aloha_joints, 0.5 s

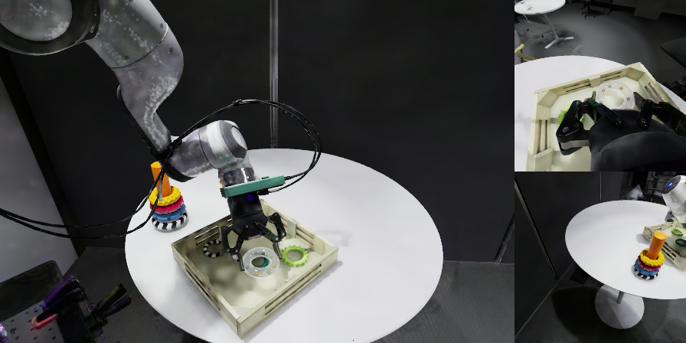R joints -7 40 8 -108 -53 113 -29, 525 -155 60, -28 -68 -67, -92 39 -1, 84. Camera 191 -506 568, 60 64 -49, 72 -69 -2
[-0.119, 0.696, 0.133, -1.892, -0.924, 1.968, -0.502, 0.96]

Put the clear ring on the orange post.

[0.033, 0.461, 0.275, -1.982, -0.762, 1.770, -0.510, 0.51]
